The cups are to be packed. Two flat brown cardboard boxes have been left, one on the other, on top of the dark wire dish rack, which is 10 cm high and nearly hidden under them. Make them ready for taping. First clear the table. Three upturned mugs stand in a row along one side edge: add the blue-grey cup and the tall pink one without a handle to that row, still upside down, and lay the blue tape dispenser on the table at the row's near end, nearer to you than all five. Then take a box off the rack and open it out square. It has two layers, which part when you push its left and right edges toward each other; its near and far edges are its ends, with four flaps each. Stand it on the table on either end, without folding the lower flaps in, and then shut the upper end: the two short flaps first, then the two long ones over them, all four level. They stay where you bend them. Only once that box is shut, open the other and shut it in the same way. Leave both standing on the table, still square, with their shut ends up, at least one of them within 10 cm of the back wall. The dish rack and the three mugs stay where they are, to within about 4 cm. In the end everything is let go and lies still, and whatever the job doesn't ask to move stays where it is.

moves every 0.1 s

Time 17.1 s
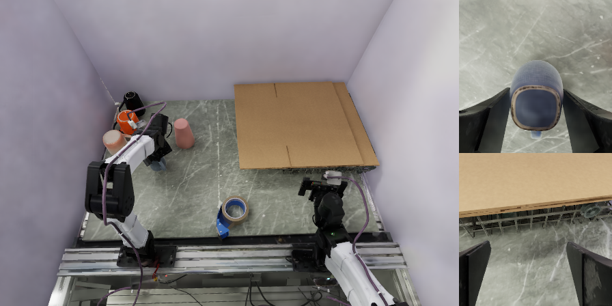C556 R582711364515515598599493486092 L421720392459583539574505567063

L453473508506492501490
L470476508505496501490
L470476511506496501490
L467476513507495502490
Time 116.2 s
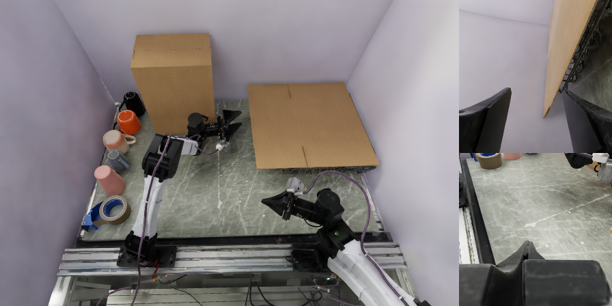C556 R526696335408508537538499593000 L512705430599492512508599495065

R501497501 L509524499499508506495
R501497502 L509523499499508506495
R501498502 L510522500501509506500
R501498502 L511524500501509507500
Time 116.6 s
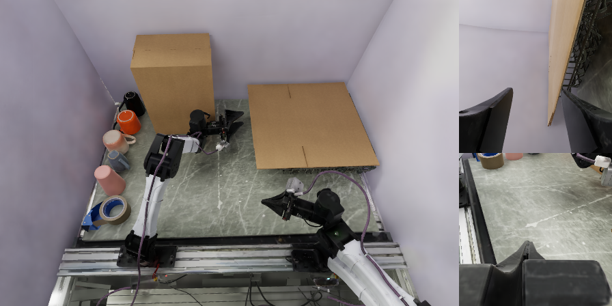C556 R526696335407508537537500593000 L515706431600495506505600502061

R501498502 L509525499499508506500
R501498502 L507524498497506506500
R500498502 L504523497494504505500
R500498501 L503522497493503504500
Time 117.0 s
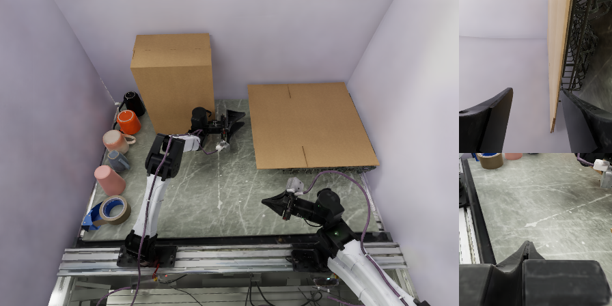C556 R526696335407508537537500593000 L516707431600497501503600506061

R500497501 L503519498493502503500
R500497501 L503517499493502503500
R500497501 L502516499493501503500
R500497501 L502512499494501502500
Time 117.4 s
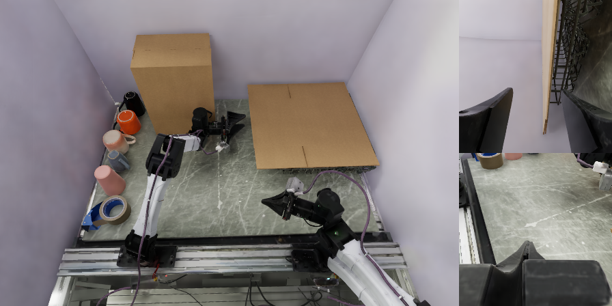C556 R526696335407508537537500593000 L516710431600499500501600503061

R500498500 L502507499496501501500
L501503499
L501500499
L501498499
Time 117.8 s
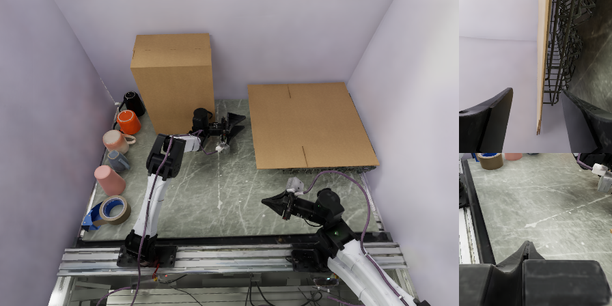C556 R526696335407507537537499593000 L516713431600500499500600500061

L501497499
L501497499
L501498499
L501497499
L501497499
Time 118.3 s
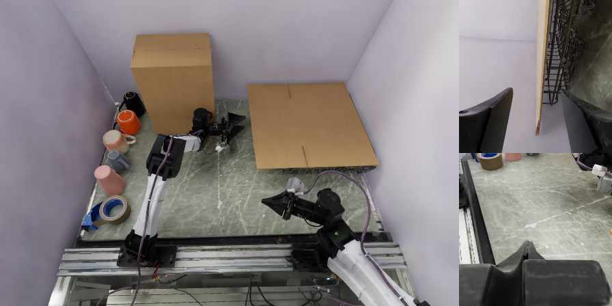C556 R526695335407507537537499593000 L516713431600500499500600499061

L501497500
L500497500
L500497500
L499497500
L514499501501498500500
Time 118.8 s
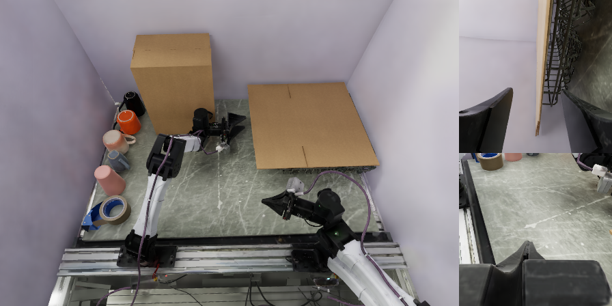C556 R526695335407507537537499593000 L517713430600500499500600498061

L527501502
L533502503500497501500
L534507503498497501500
L526514504496496502500
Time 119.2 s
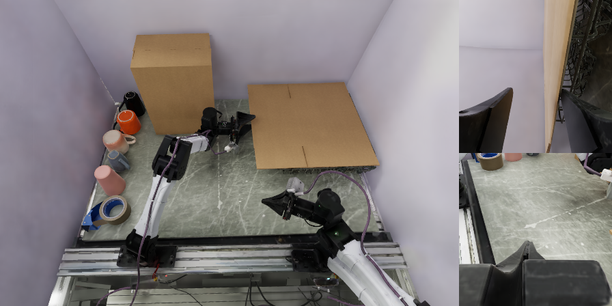C556 R526695335407507537537499593000 L527709428600499496502600503061

L518516507495496502500
L513515509495495502500
L510513509496496502500
L507511507496496502500
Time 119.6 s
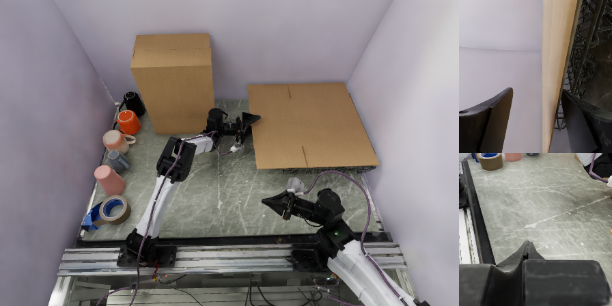C556 R526695335407507537537499593000 L532710429600499497501600502061

L507511505497497502500
L507511504497497502500
L508510504497498502500
L509510504498498501500
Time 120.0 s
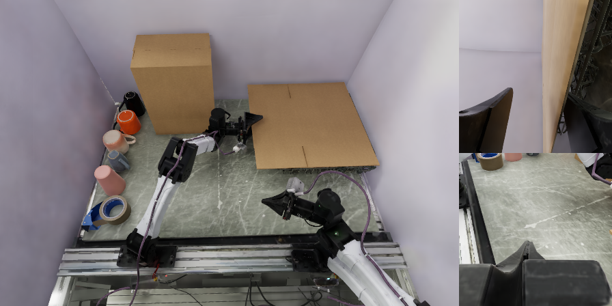C556 R526695335407507537537499593000 L534710429600499497501600502061

L508510504498498501500
L504511505497498502500
L501511505497497502500
L499510506497497502500
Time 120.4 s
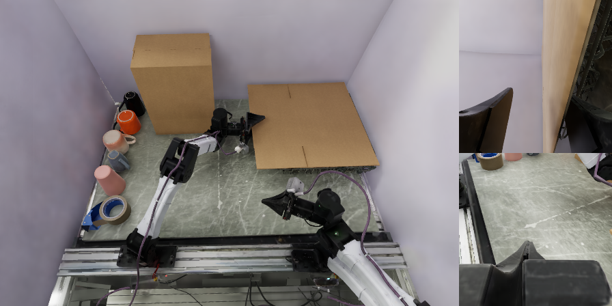C556 R526695335407507537537499593000 L536710429600499496501600502061

L499510506497497502500
L499510506497497502460
L499509505498497501460
L499507504499498501460
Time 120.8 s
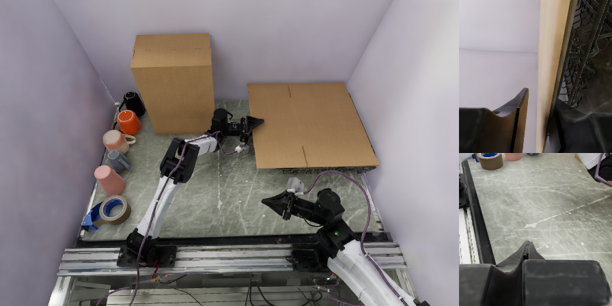C556 R526695335407507537537499593000 L536713429600500498500600499020

L499503502500499500477
L499497501501499500482
L499494501
L499497500
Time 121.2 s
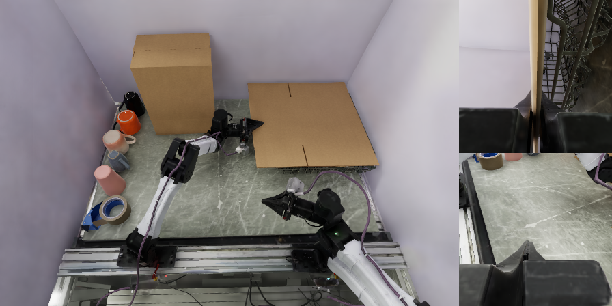C556 R526695335407507537537499593000 L536714430600500499500600499004

L499497500
L500497500
L500497500
L499497500
L499497500
L499497500
L500497500
L499497500
L500497500
L500498500
L499498500
L499497500
L500498500
L500498500
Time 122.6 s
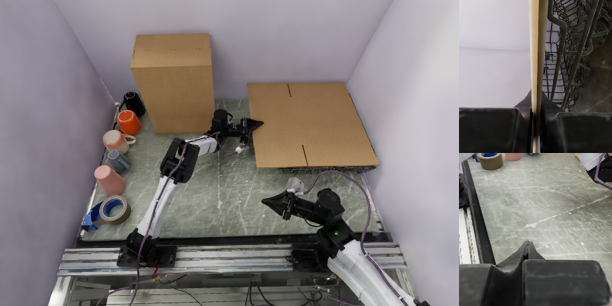C556 R526695335407507537537499593000 L536714430600501499499600499004

L500498501
hold
L497490494500502500497
L494483487499503500497
L492469484497504500497
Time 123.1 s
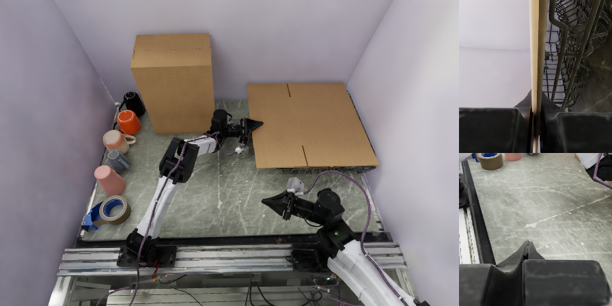C556 R526695335407507537537499593000 L535712428600502500498600498004

L492457483496505500497
L494457487497505500497
L495451488495505499497
L495447488494505498497
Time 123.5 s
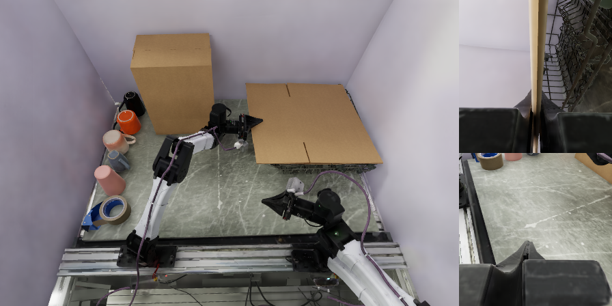C556 R526695335407507537537499593000 L534703426600504499495599490004

L494442487493505497497
L494437486491505497497
L494433485490505496497
L494431485490505496497
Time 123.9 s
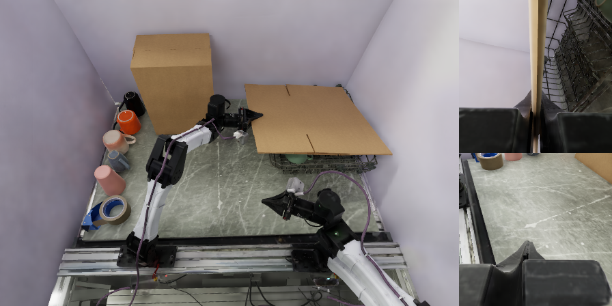C556 R526695335407507537537499593000 L532692423600505499494596474004

L495443488495505495497
L497440488495504495497
L499435488494504494497
L500427486492504494497
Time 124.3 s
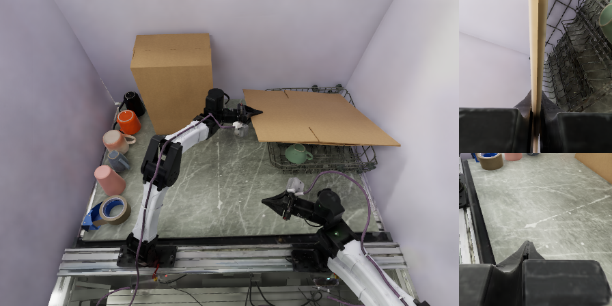C556 R526695335407507537537499593000 L531685420600507499494590458004

L500430489498504493497
L499436492504503493497
L500435487503503493497
L501434483498503493497
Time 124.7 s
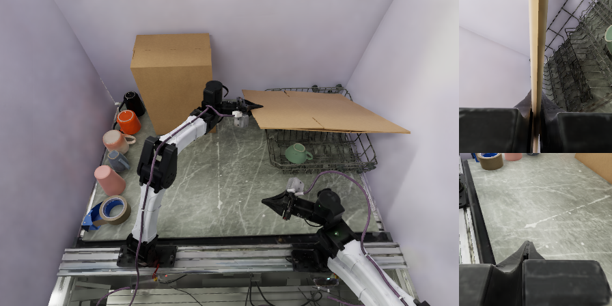C556 R526695335407507537537499593000 L530676419600506500495586449004

L502429479495502493497
L503420473494502492497
L504427476500502492497
L504426473499502492497
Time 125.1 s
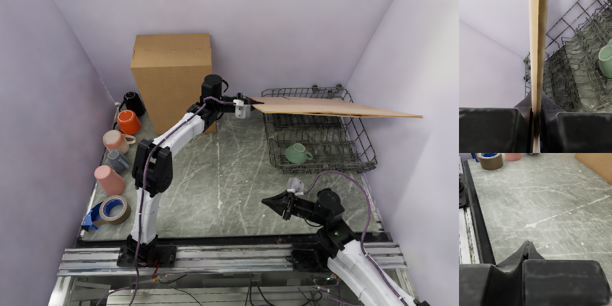C556 R526695335407507537537499593000 L530667415600506502497578437004

L503433475500502492497
L499435472495499492497
L496433468493498492497
L495435469495497492497
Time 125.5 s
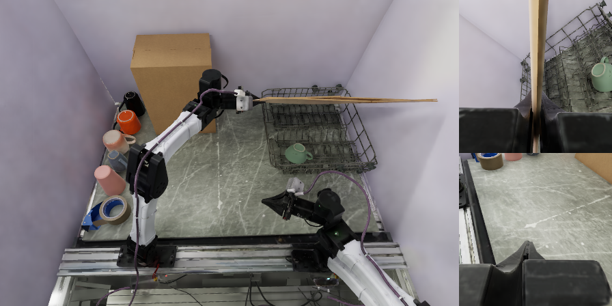C556 R526695335407507537537499593000 L530654407600505506501569427004

L490439465494497492497
L486448465492496492497
L486460470491496493497
L482464472490495493497
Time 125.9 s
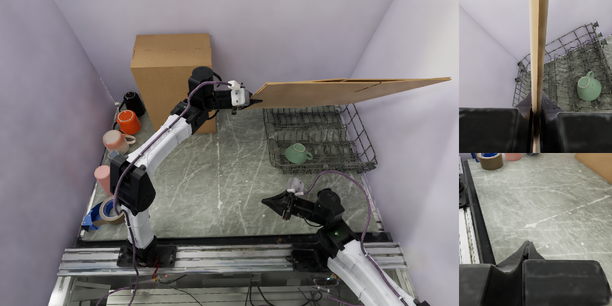C556 R526695335407507537537499593000 L525644398599503511507560420004

L480463472490494493497
L479465473491494493497
L475463471492493492497
L473462471493493491497
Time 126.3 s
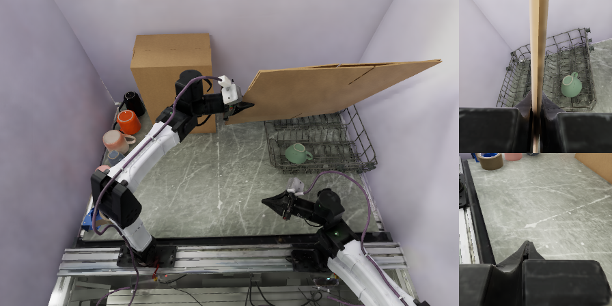C556 R526695335407507537537499593000 L517639388598505521516545412004

L472465473493493491497
L469467475493492490497
L468469477493492490497
L465472479493491490497
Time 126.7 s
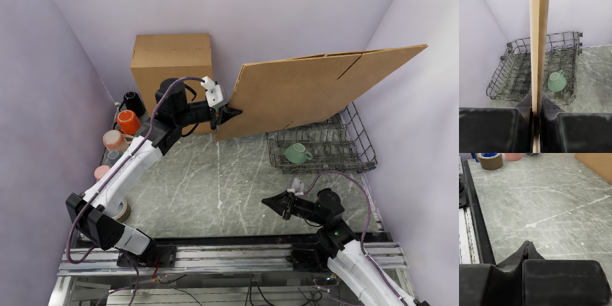C556 R526695335407507537537499593000 L509635379596505528525533409004

L476474489496494491497
R499494514502500499500 L476475490497494491497
R498488527504500499500 L475476489497495491497
R497481539506499499500 L469480485495494491497
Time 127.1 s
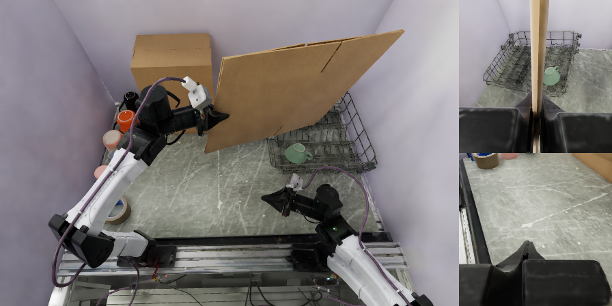C556 R526695338408509538538500592000 L499632373593504536534523409004

R496481530507498500500 L475479488498495492497
R496479528508496501500 L474475487499495491497
R497481529508496501500 L474475487499496490497
R497482537506497500500 L469480486497495490497
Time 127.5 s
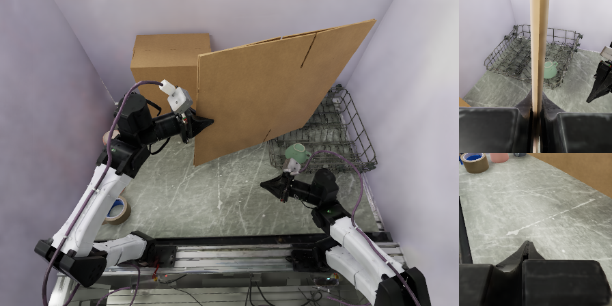C556 R526692351409510540540499592000 L486631366589505546546511412004

R498490530504498500500 L477481491499497491497
R498492528504497500500 L477480488500499491497
R499488529505497501500 L476479487501500491497
R499486539504497501500 L470482485499500491497
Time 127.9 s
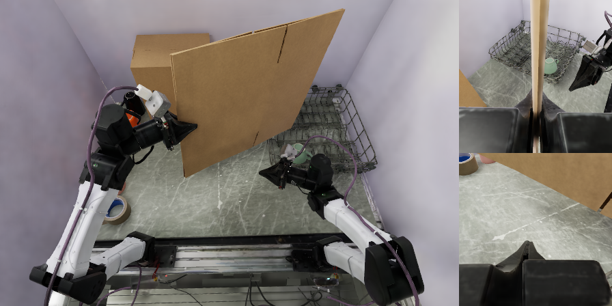C556 R525692362409512540541501591000 L475630362584503554554502416004

R499490528504497500500 L479482489501501492497
R498491527504497501500 L479482490504502494497
R498492528504496501500 L478485492506502495497
R498492538503497501500 L471489492506502496497
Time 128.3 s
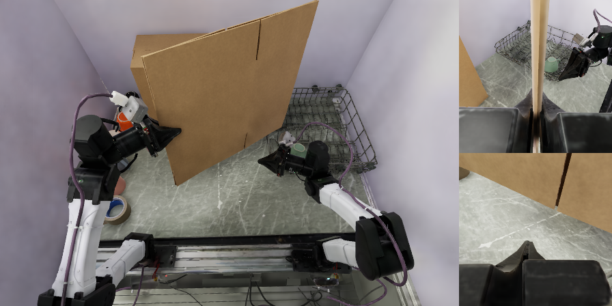C556 R525690373409512540540501592000 L465630358580501560560496420004

R500493542502497501500 L465494497508499498497
R500493540502497501500 L465497499510499500497
R499492540503497501500 L468500501512501502497
R499494526503497501500 L481496501511504503497
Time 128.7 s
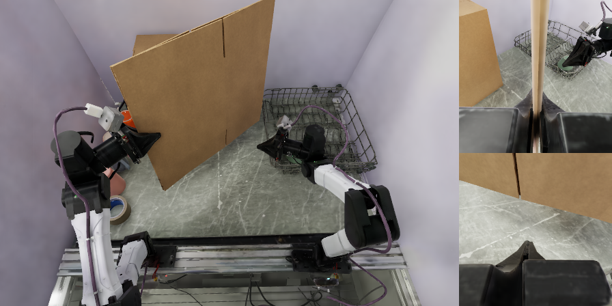C556 R525689387409512540541502591000 L451634357571499571571495429004

R499496526502497501500 L486503503511505504497
R500496527502497501500 L489511504511505504497
R500495537502497502500 L485523505510503504497
R501498528501497501500 L486515506509501504497
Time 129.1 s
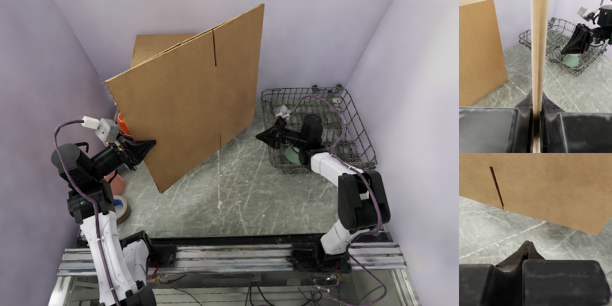C556 R524688398409510540540501592000 L447643357569497572572496431004

R500499527501497502500 L490514507509502504497
R500498528501497502500 L497517506509504505497
R500496536501497502500 L498529506507504504497
R501499528 L498522506505503503497
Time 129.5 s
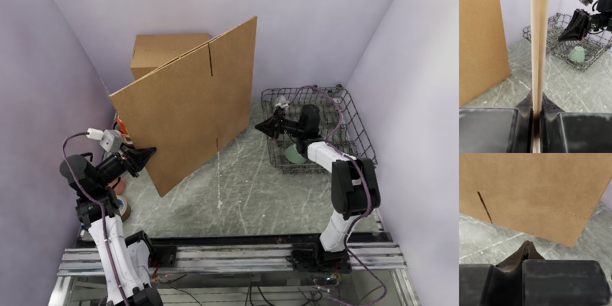C556 R524687409408508539540499592000 L445653358569497573572495431004

R501500529499498502500 L498518505506503503497
R500500530498497502500 L498515505507503504497
R500500538498497503500 L498521505507503504497
R502503541498498503500 L498522505506503503497
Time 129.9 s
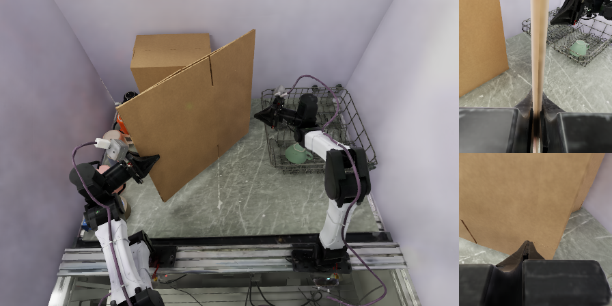C556 R524684421408505539539497592000 L445663358569497573572495431004

R503505539497498503500 L498519504507503504497
R502505536497498503500 L498514504508503504497
R501504525497498502500 L498505504508503504497
R501504519496498502500 L498499504508503505497
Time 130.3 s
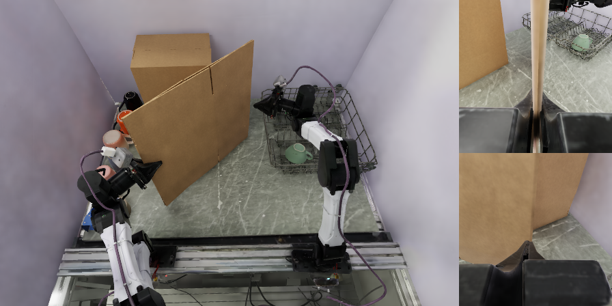C556 R524684433408502539539496592000 L445671358569497573573495431004

R501505516496498502500 L499495503508503505497
R501504517496498502500 L499495503508503505497
R502507515496499502500 L499496503508503505497
R502509511495499501500 L498496503508503505497
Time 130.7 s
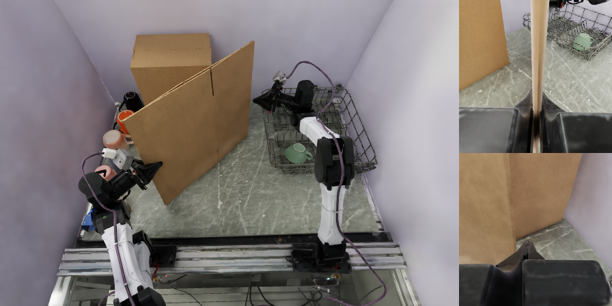C556 R524683439408501539539496592000 L445671358569497573573497431004

R502509508495499501500 L498496503507503505497
R502507508496499501500 L498496503507503505497
R502507508496499501500 L498496504507503505497
R502508508496498501500 L498497504507503505497
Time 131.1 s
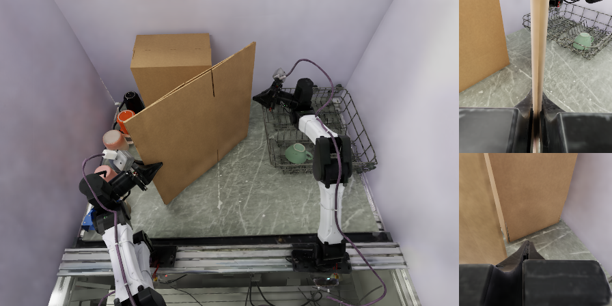C556 R523683442408500539539496592000 L445672357569496572572498431004

R502509507495498501500 L498497504506503505497
R502509503495499501500 L498496504506502505497
R502509500495499500500 L498496504506502504497
R502508498495499500500 L498496504505502504497
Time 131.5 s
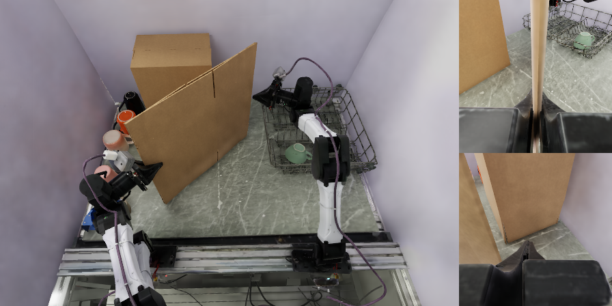C556 R523684444408500539539496592000 L445672357569496572572500431004

R502508499496499500500 L498496504505502504497
R502507499496499500500 L498495504504502503497
R502506499497499500500 L498495504504501503497
R502506499497499500500 L498495502503501502497
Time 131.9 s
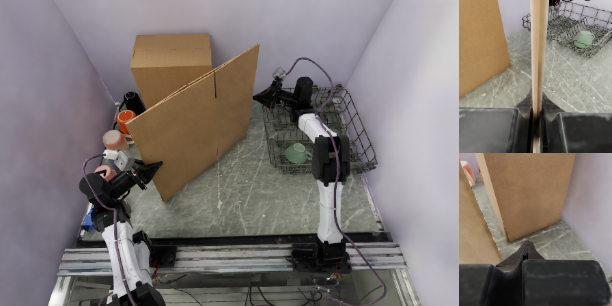C556 R524684443408501538538498592000 L445672358571496571571503429004

R502505499 L499495501503500502497
R501504500 L499495500
R500502500 L500495500
L500495500
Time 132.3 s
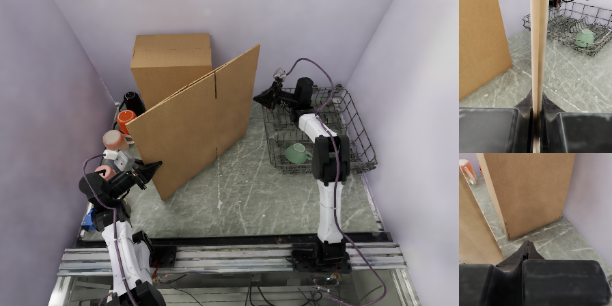C556 R524686443407501538538500593000 L445672359571496570571504429004

L501496500
L501496499
L500496500
L500496500
L500497500
L500498500
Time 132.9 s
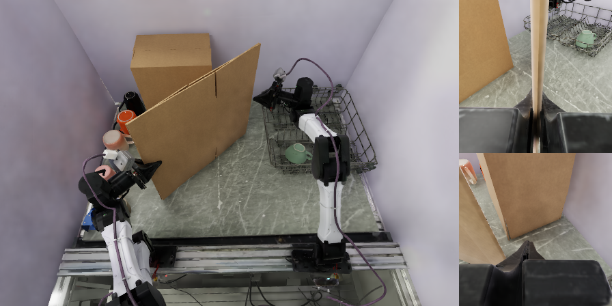C556 R524686443407501538538500593000 L445671359571495570571505429004

hold
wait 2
R486501506499501500500 L500501500
R473502513498502500500 L500503500
R466504517497503500500 L500504500
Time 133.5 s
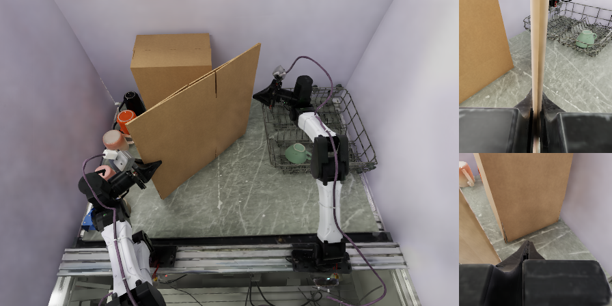C556 R522684446408500538538498592000 L445671359571495570571506429004

R455508515497502500500 L500505500
R450510512497501500500 L500507501
R462509510 L499508501
R475505505498501500500 L498510502498499499514
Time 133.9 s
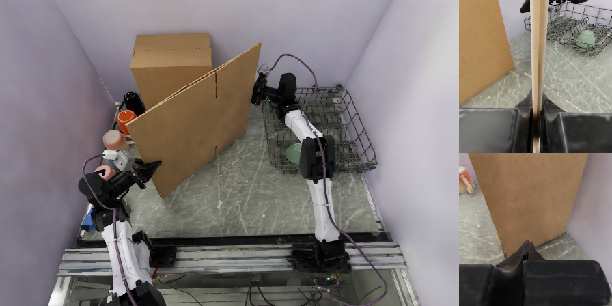C556 R509685449407500537537498593000 L445671359571495570571507430004

R486503499 L497513503497498498509
R492501497 L501512507495497496510
R492501496 L505513511491497493500
R491502495 L509515514490498493505
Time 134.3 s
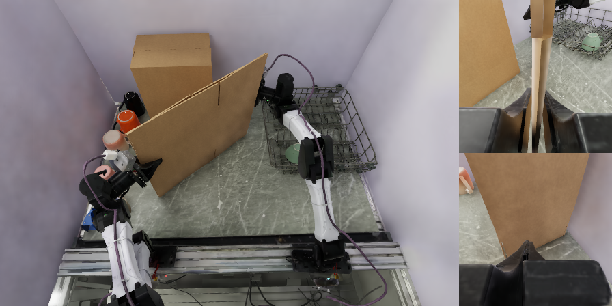C556 R507686449407501538538499593000 L445669360569492572572511431014

R491503494 L512515516490499494505
R491499495 L507512519491498495518
R492494496 L502508522492496497516
R493489498500502500500 L498506524493496498529
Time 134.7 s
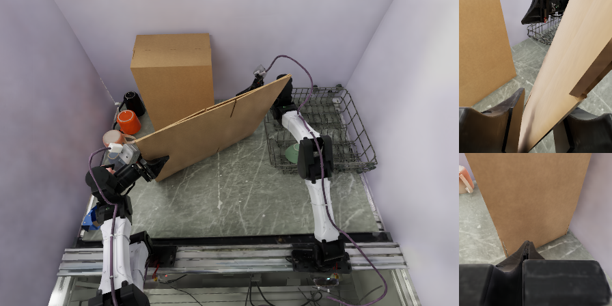C556 R507687449407501538538500593000 L448668365569492572573506432035

R493485499 L496504524494497499519
R493482499 L496505524494498499528
R492478499502502500500 L497507523494499499517
R492481498 L499508516494500499512
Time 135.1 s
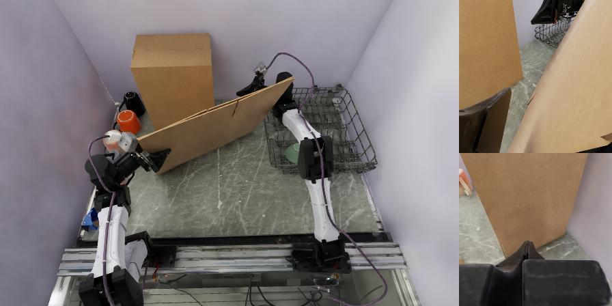C556 R507684450408501539539500592000 L446666372566493575575503434065

R492487498 L499508514496500500512
R492488498501502500500 L500509512496500500511
R493486498 L500509512496500500508
R492487498 L500510511496500500500
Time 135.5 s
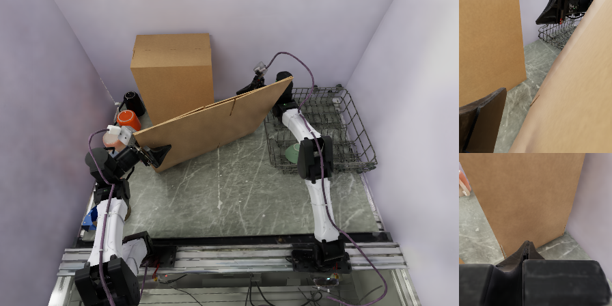C556 R507684450409502540541501591000 L445665376565493576576502435076

R492487498502502500500 L500511510496500500510
R492487498 L501511509496501500510
R492487498 L502511509496501500507
R492487497 L502512509496501500500
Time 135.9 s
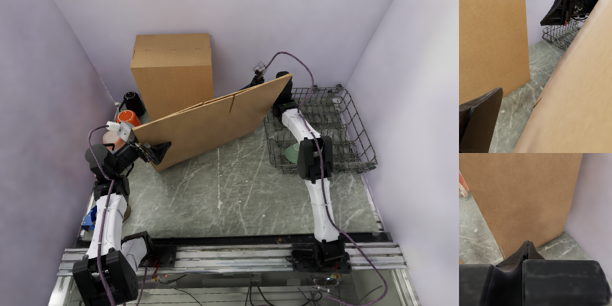C556 R507684451409502542542502591000 L444665379564493577577502436085

R493486497 L503512505496502500500
R494488497 L504513503496502500500
R494488497 L504512500496502500500
R495489497 L504512500496502500500
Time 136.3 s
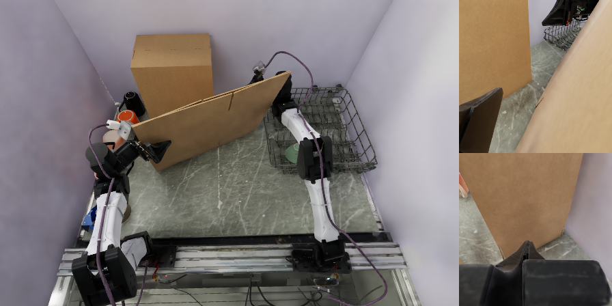C556 R506684451409502542542502591000 L443665380563493577577502437085

R496489497 L505513500496502500500
R498490497 L505513499496502500500
R502490499 L504512499496502500500
R505490500 L502511500496501500500
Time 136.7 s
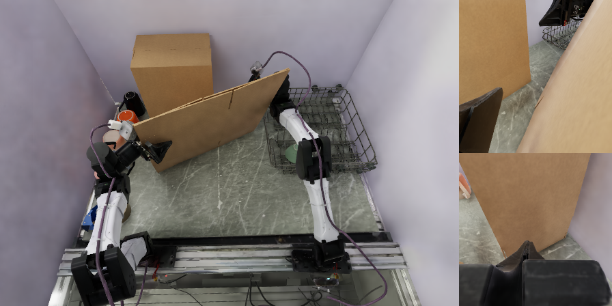C556 R504683449409502541541501591000 L444665381564493576577503436085

R505492501 L501511499496501499500
R505495501 L501510499496501499500
R504500502 L501508498497501499500
R504503502 L501508498497501499500
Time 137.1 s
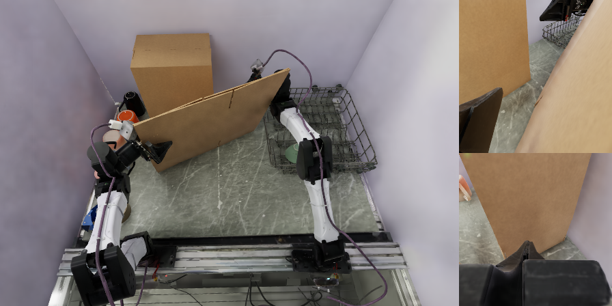C556 R504680449409501541541500591000 L444666381564494576577502436085

R503503502 L501507498
R501504501 L501506499
R501503501 L501503499
R501503501
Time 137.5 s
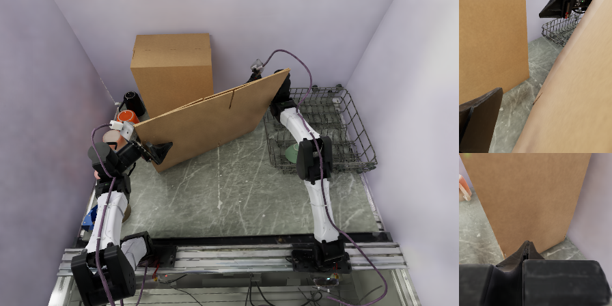C556 R504680449409501541541500591000 L444668381564496577577500436085

R501503501
R501503501
R501503501
R501503501
R501503501
R501503501
R501503501
R500503501 L501500497503504503489
R500503500 L502500495506509506489
